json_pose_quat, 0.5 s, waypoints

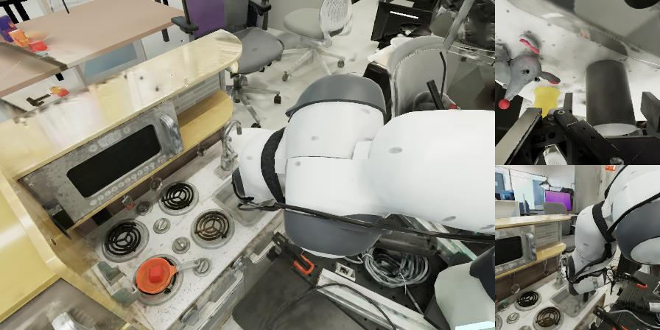R 613 -177 37, 35 -55 -76, 84 54 -1, 69. Camera 204 388 755, 46 -47 -75, -71 -70 0
{"arm": {"position": [0.613, -0.177, 0.037], "rotation": [0.303, 0.446, 0.825, -0.170], "gripper": 0.069}}

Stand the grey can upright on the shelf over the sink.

{"arm": {"position": [0.614, -0.178, 0.039], "rotation": [0.305, 0.446, 0.824, -0.170], "gripper": 0.029}}
